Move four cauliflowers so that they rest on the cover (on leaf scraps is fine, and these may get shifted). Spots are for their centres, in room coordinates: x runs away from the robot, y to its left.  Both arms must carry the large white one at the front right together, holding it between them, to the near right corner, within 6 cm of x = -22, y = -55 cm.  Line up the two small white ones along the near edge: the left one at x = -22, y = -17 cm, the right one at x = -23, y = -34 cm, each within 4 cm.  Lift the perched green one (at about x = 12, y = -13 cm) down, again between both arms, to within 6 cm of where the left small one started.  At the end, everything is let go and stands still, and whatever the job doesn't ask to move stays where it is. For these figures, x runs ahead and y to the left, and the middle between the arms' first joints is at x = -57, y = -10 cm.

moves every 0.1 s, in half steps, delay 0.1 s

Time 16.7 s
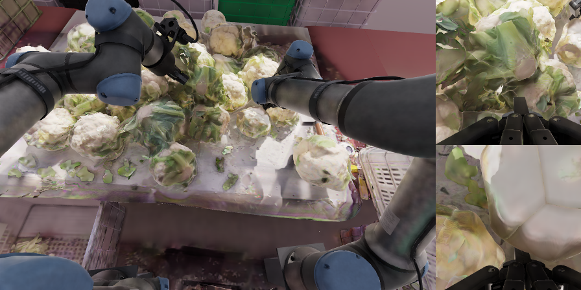C561 R557682392485599503403484519001 L476624370533587538575500434000

R460506530503516512499
R459500514503518512499
R458498505503518512499
R472494489503512508499
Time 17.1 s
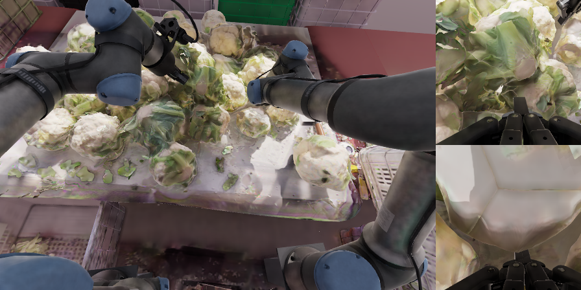C561 R550683395478597507407477529001 L476624370533587538575500434000

R486492485502508506499
R500490478
R503492475
R509492466
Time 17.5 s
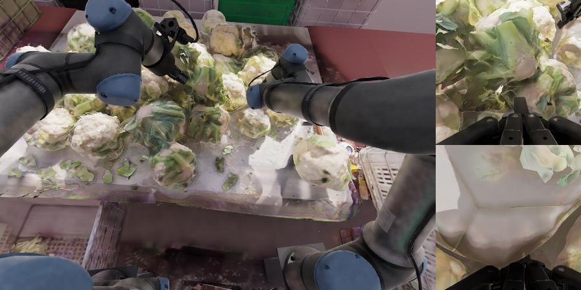C561 R548682392476597508409474532001 L476624370533587538575500434000

R509492461500498500499
R509492459
R506492458501496497499
R505494466499494498514
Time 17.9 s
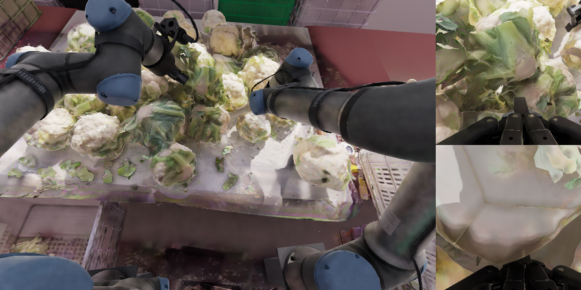C561 R550681385476597508408475531001 L476624370533587538575500434000

R503496475499490498506
R493504497500482500526
R487510513500474500514
R475514516500468500539
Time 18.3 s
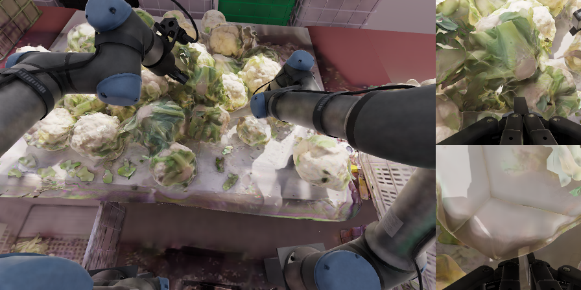C561 R549682383476597506405476521020 L476624370533587538575500434000

R472512508500466500527
R476508499500474500528
R484504501500482500517
R493502500500492500508
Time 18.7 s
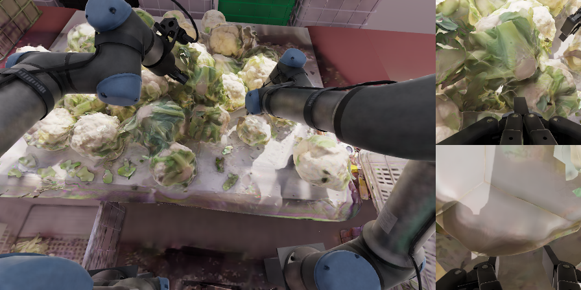C561 R545684384476597501403476505054 L476624370533587538575500434000

R496500500
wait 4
R501498497
R502498496497498499500
R506498487493500500500
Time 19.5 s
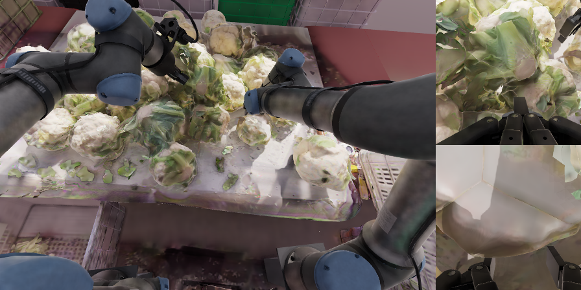C561 R545684383476597501403476503055 L476624370533587538575500434000

R509496480488500500500
R511500465490512499505
R510496456493522497505
R512500440497538495510
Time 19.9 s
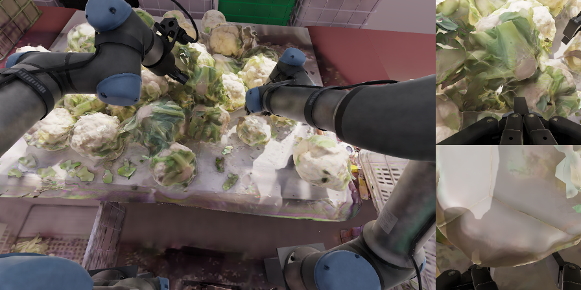C561 R546684378476597496403477511060 L476624370533587538575500434000

R512500433496546493505
R510502427498554494510
R511500424497558495506
R502500421498554497507
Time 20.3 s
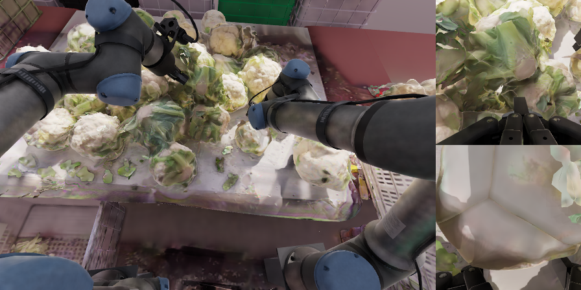C561 R548684366480598502411481541070 L476624370533587538575500434000

R497498421498548497500
R486498421499540498500
R500500500500500500500
R500500500
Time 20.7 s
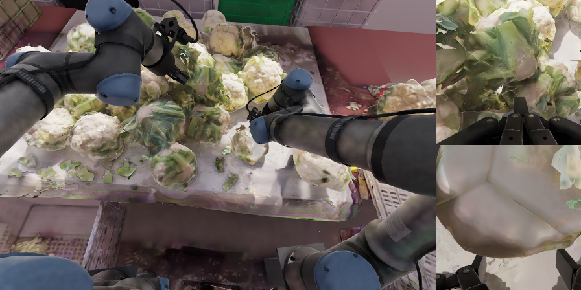C561 R547683354482598505422482560072 L476624370533587538575500434000

R511500555501476502500
hold
hold
hold
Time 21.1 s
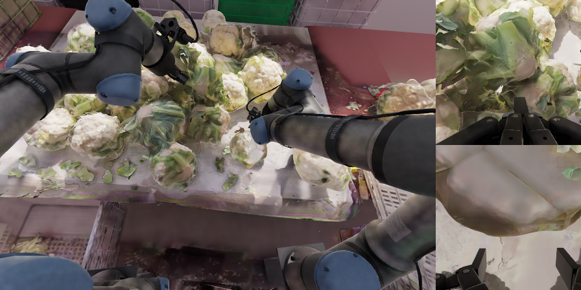C561 R549683361480598504416481551072 L476624370533587538575500434000

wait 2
R501500497500502500500
R500500496
R500500488499506498500
R498500482499508498500
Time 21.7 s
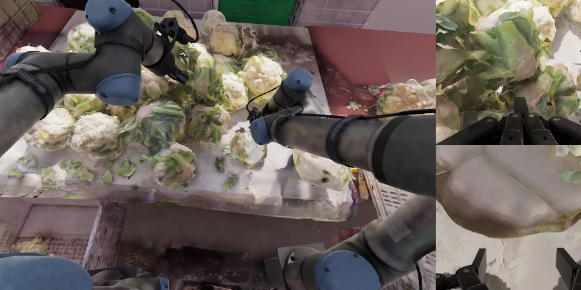C561 R549684360481598503417482553072 L476624370533587538575500434000

R498500478499510498500
R498500478500510500500
R496498479500510500500
R495498477500510500500
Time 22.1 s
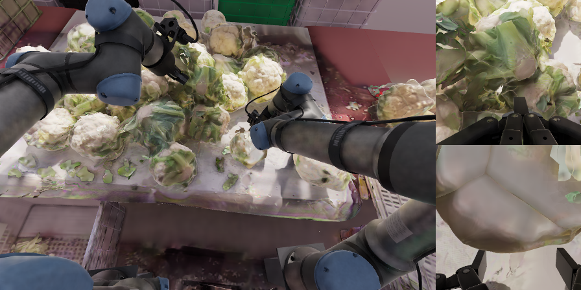C561 R549684356482598504421483558072 L476624370533587538575500434000

R493498474500510500500
R492498472502510499500
R492498472502512499500
R490498473500512500500
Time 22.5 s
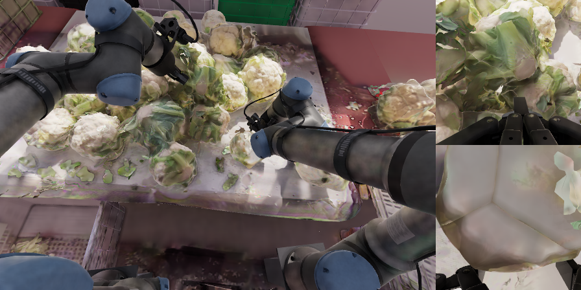C561 R547684352483598506425483564072 L476624370533587538575500434000

R488500470498512501500
R486498466500512500500
R485498465500514500500
R485498465500514500500
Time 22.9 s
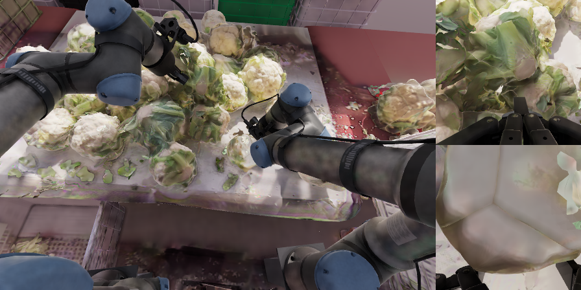C561 R545683346483598507430483570072 L476624370533587538575500434000

R482500464500514500500
R480498461500514500500
R477498460500514500500
R477498460500514500500
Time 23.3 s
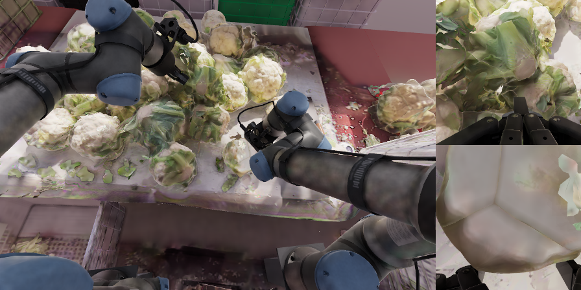C561 R542683340484598508437483576072 L476624370533587538575500434000

R474498460500516500500
R473498458500516500500
R468498457500516500500
R468498457501514502500
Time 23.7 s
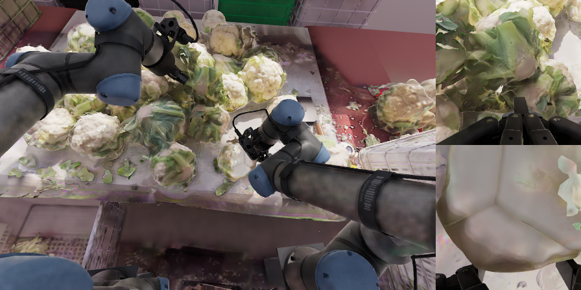C561 R538683333485598510445483582072 L476624370533587538575500434000

R465498456501514502500
R464498459501514502500
R463498460500512500500
R463498464498512501500
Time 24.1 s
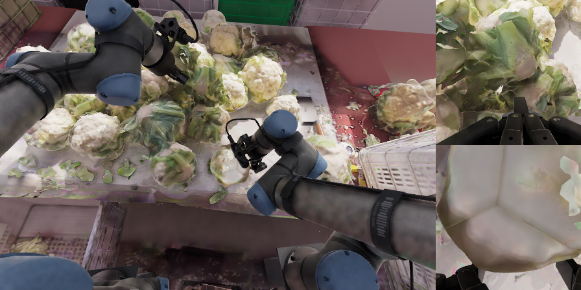C561 R531683325486598512453483587072 L476624370533587538575500434000

R473498472498508501500
R481500481500506500500
R491500489
R496500493
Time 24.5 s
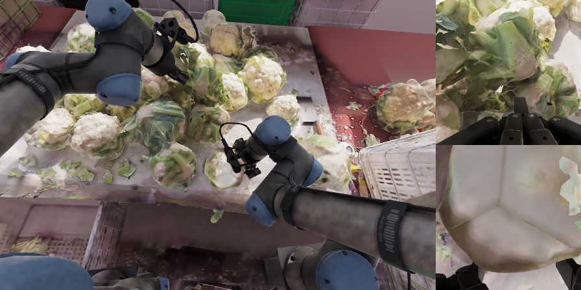C561 R528683322486598513457483589072 L476624370533587538575500434000

hold
hold
hold
hold
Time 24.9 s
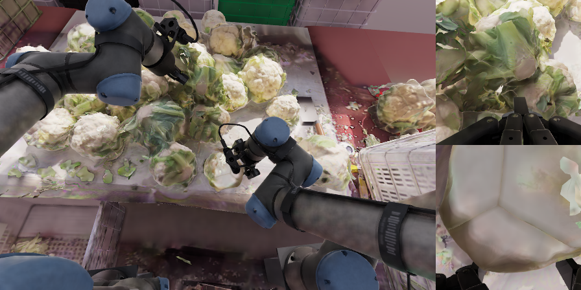C561 R528682322486598513457482589072 L476624370533587538575500434000

hold
hold
hold
R503498501
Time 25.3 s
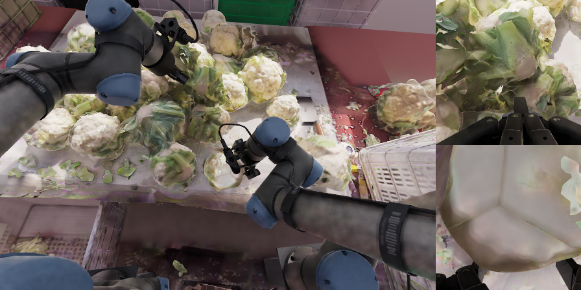C561 R528682321486598513457482589072 L476624370533587538575500434000

R504496502
R514480508
R523462514
R530428521
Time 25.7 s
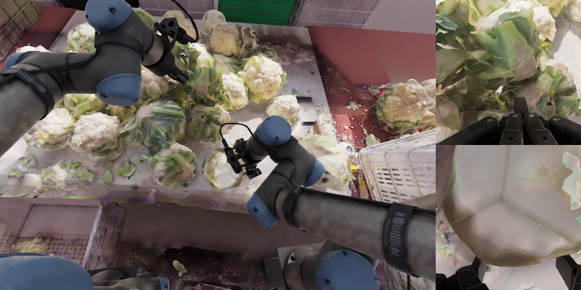C561 R530680322486598512457483588072 L476624370533587538575500434000

R532406525
R538392549497496502500
R545396571494492502500
R557406604491488501500
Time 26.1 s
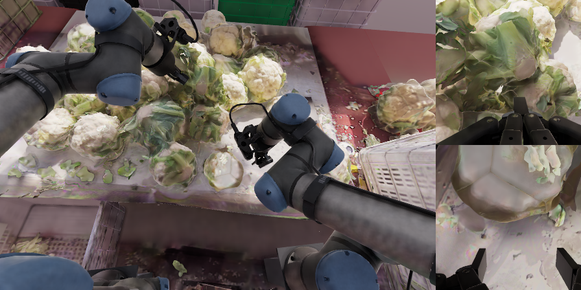C561 R535665328486598511455484588072 L476624370533587538575500434000

R564416616491488501500
R580438625489486502500
R587456622489486502500
R601480621489486502500
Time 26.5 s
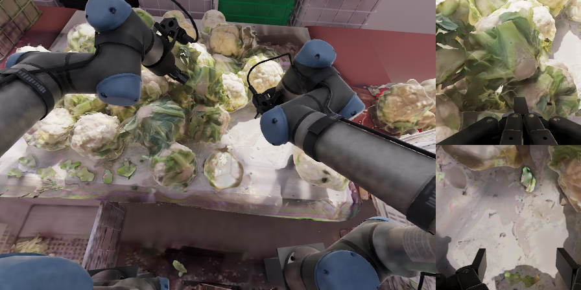C561 R550650351484599502447490584072 L476624370533587538575500434000

R608492621489486502500
R614502619489486502500
R616502618489486502500
R612504616491486501500
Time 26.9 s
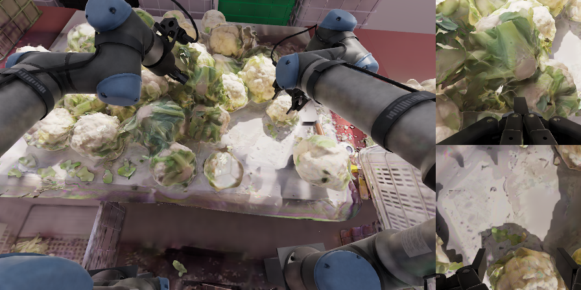C561 R569649373483598494440494580072 L476624370533587538575500434000

R608504614491486501500
R594508603491488501500
R587512596491490501500
R572514582491492501500
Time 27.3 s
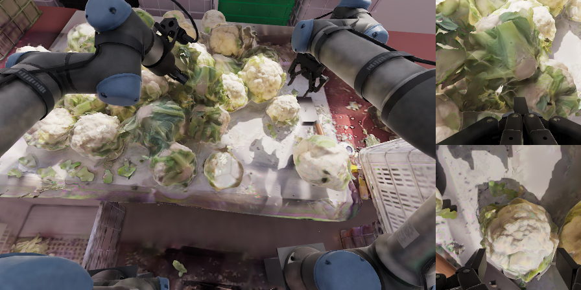C561 R587650392482598487434498575072 L476624370533587538575500434000

R563514576494492502500
R541510550496494500500
R527506531
R512502511
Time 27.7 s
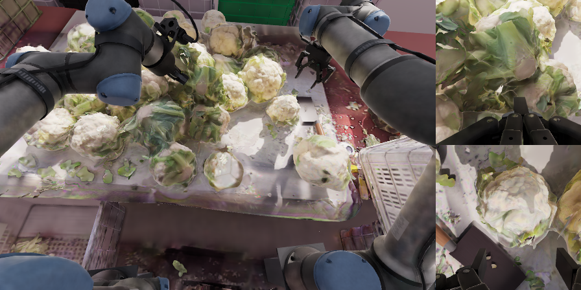C561 R595652402482597483431500572072 L476624370533587538575500434000

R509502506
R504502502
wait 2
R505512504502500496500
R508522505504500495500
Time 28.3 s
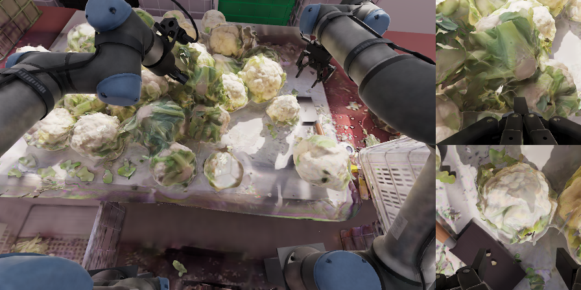C561 R596652403483597483431500572072 L476624370533587538575500434000

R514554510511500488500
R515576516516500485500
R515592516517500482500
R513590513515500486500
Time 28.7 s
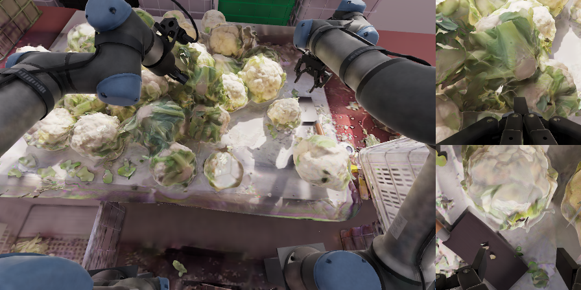C561 R599664405491599492431500572072 L476624370533587538575500434000

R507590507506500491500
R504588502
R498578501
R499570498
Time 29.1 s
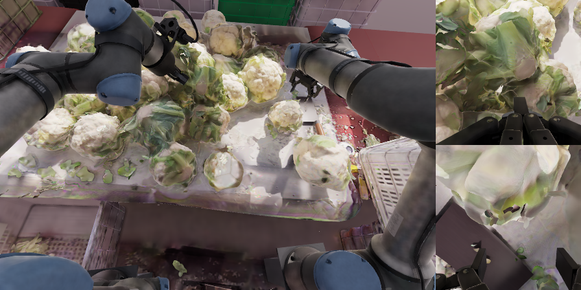C561 R600680406495600494431501572072 L476624370533587538575500434000

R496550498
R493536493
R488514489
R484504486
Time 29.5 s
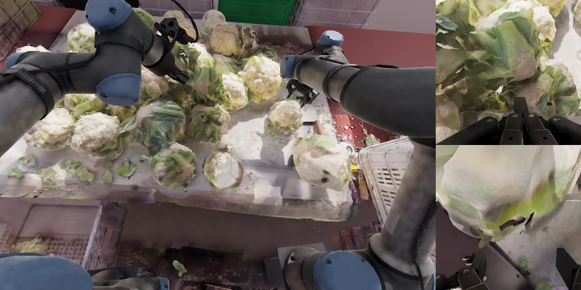C561 R599687405495600494431501572072 L476624370533587538575500434000

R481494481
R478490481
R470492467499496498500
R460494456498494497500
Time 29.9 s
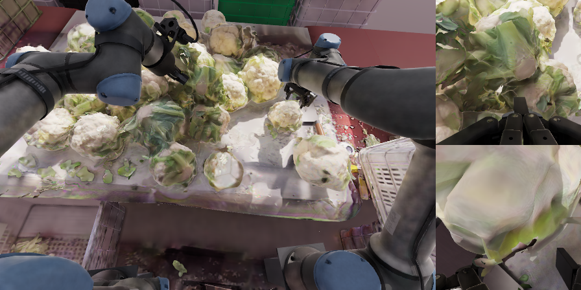C561 R595686401495600494431501572072 L476624370533587538575500434000

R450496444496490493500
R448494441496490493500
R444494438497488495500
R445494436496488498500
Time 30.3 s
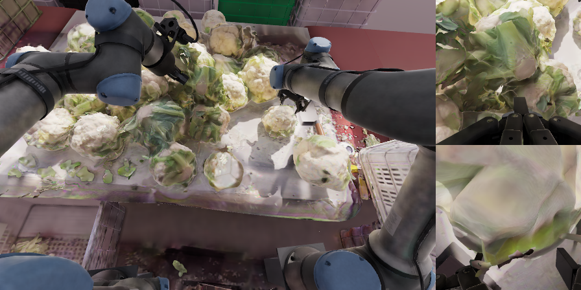C561 R586686391500600491426506567072 L476624370533587538575500434000

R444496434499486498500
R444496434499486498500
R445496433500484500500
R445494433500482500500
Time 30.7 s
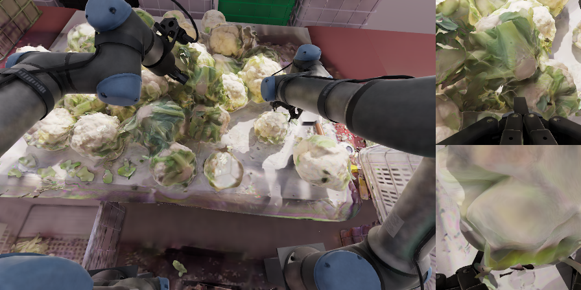C561 R577685379502599490421507560072 L476624370533587538575500434000

R447496432500478500500
R446496430500474500500
R449496431500470500500
R449496428500468500500
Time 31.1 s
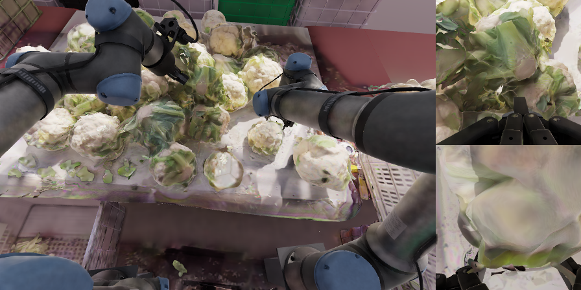C561 R567685366503599490412507547072 L476624370533587538575500434000

R455496429500468500500
R458496427500468500500
R465496430501470502500
R469496432501470502500
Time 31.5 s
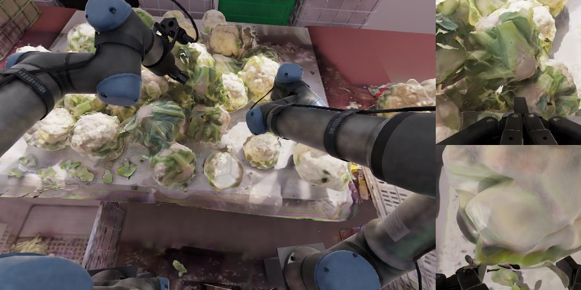C561 R559684353505599491405507529072 L476624370533587538575500434000

R475498442500474500500
R479498449500478500500
R488498458500484500500
R491498460500484500500
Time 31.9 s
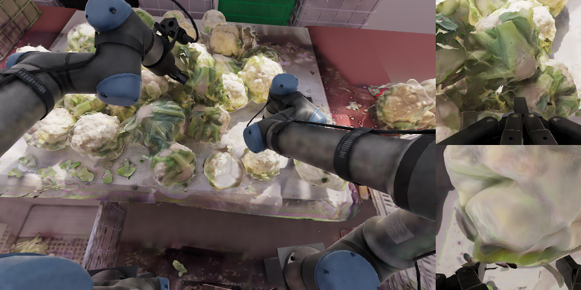C561 R556684344506599492401507515072 L476624370533587538575500434000

R491498463500486500500
R491498463500486500500
R493498474500490500500
R494498483500492500500
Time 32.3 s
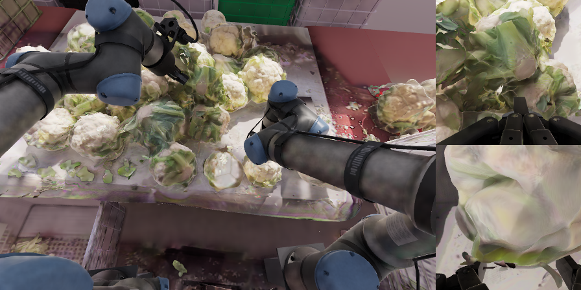C561 R554684337506599492400507507072 L476624370533587538575500434000

R497500492
R500500496
hold
hold
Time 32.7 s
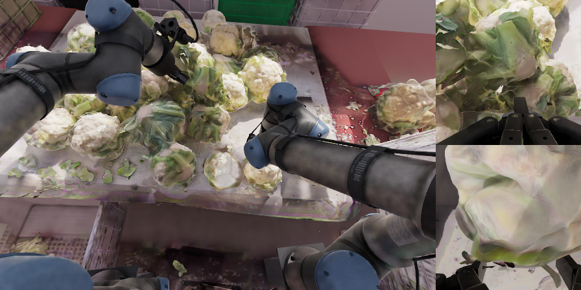C561 R554684337507599492400507505072 L476624370533587538575500434000

R501498502
R500494504
R501478516
R501464528
R501428535
R499404536501502502500
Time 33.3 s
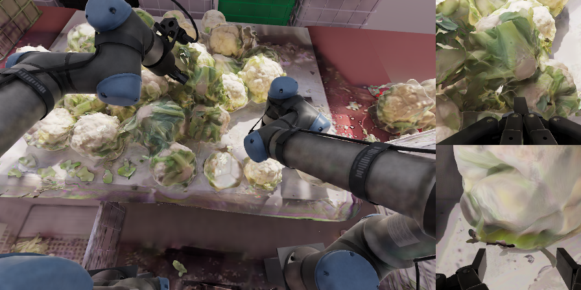C561 R554678340507599492400507505072 L476624370533587538575500434000

R490376547503512501500
R482370557501520502500
R471366573501532502485
R464366582502538503485
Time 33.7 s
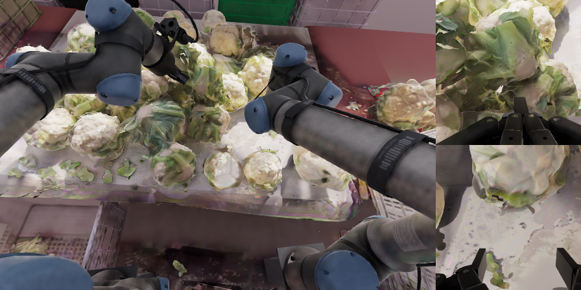C561 R551655350505600492401506515072 L476624370533587538575500434000

R455374590502544503474
R452380592502544503487
R438404604502542503479
R427424613501540502488
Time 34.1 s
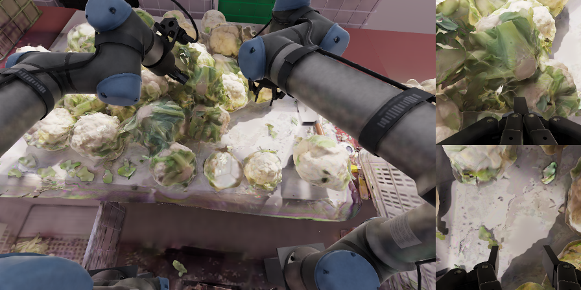C561 R543633367501600493409504542046 L476624370533587538575500434000

R415446623501540502480
R410454626501540502488
R408460627502540503480
R408460627502540503489
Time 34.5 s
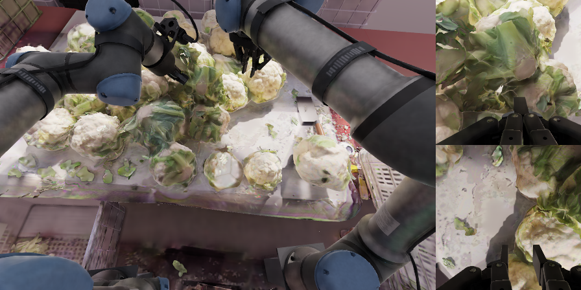C561 R529625387498600494421503561026 L476624370533587538575500434000

R408468616502538503482
R409476603501534502490
R417490574499528503486
R425498557501524502493
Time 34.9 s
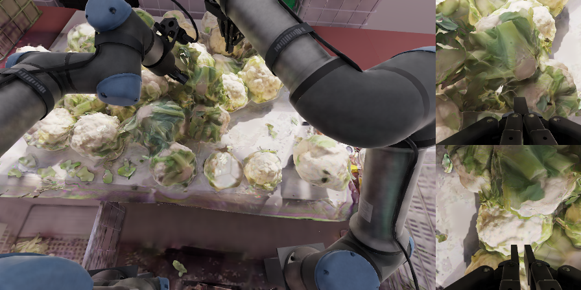C561 R511619409495600495438501579007 L476624370533587538575500434000

R448504531501516502493
R468504520500508500500
R490502506
R495502503
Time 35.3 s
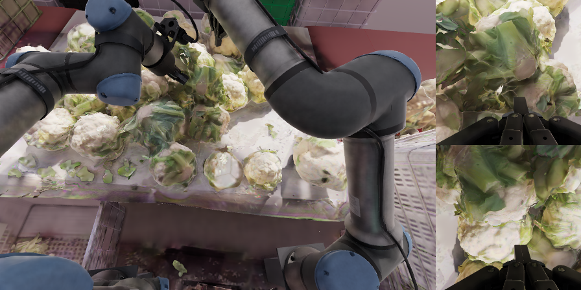C561 R504619413494600496444500583001 L476624370533587538575500434000

hold
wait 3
R498510501 L500512504498500501500
R498518501 L502522506
R501546502500502500500 L503554512492500505500
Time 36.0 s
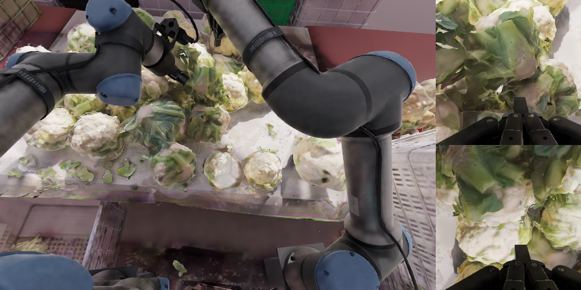C561 R504621414494600495444501583001 L476625371532587537575500434000

R503566505 L507576515489500509500
R506584506 L509598518486500511500
R507584507 L507596519488502510500
R505576504500502500500 L506584517491502508500
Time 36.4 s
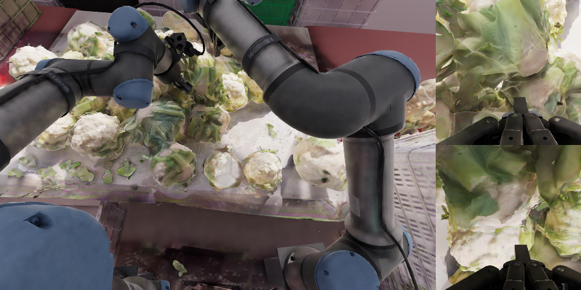C561 R504635415494600495445501583001 L477641374527591530575499434000

R503566501 L506570513494502506500
R502558499 L508554509
R501556497 L506550506
R495536496 L507528507
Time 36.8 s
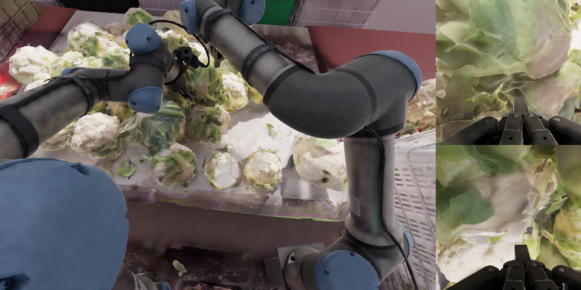C561 R504646415494600496445500584001 L478652376525593528575500433000

R492524491 L507514507
R491510489 L508498509
R495502492 L508492509
R494496494 L505488508
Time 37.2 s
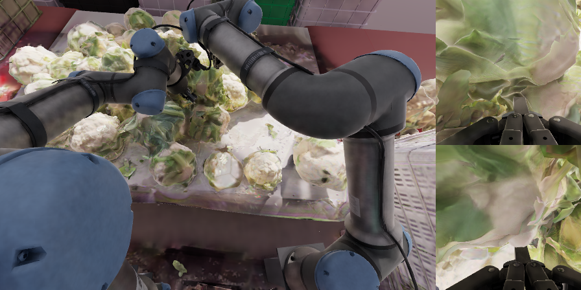C561 R504649413494600496446501584000 L479653377525593528575500433000

R493496493 L506490506
R493496493 L503494505
R494496494 L505496504
R494498494 L505496504
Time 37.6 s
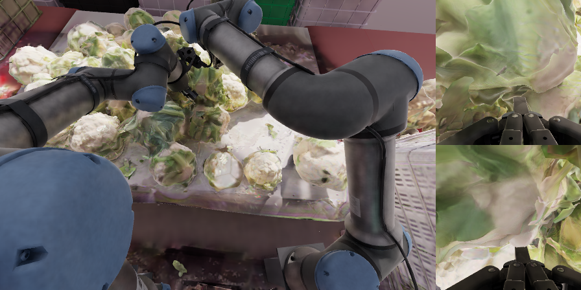C561 R503649413495600496446500584000 L479652378525593527575500433000

R494498494 L504496502
R494498494 L504496502
R494498494 L504496502
R494498494 L504496502
R494498494 L504496502
R494498494 L504496502
R494498494 L504496502
R492498495 L504496502
R494498494 L504496502
R494498494 L504496502
R494498494 L504496502
R492498495 L504496502
R492498495 L505494504
R491496494 L505494504
R491490494 L505488504
R490484492 L506482506
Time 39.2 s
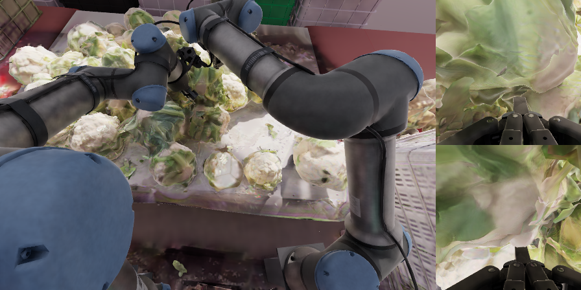C561 R503649413495600496446501584000 L479652378525593527575499434000

R493472493 L506468506
R493462493 L506456506
R496450490 L511440502
R501442490 L514434500
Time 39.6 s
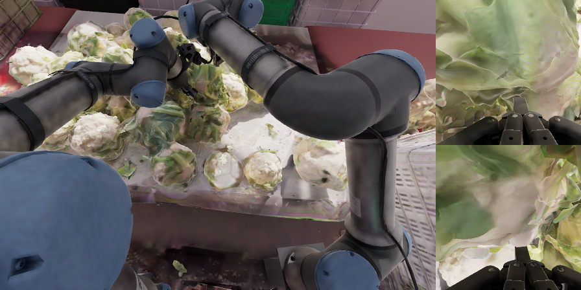C561 R504645413495600496446501584000 L479648378525593526575499434000

R504436488 L519428500
R504436488 L519428500
R502452489 L517442501
R499466491 L514456503
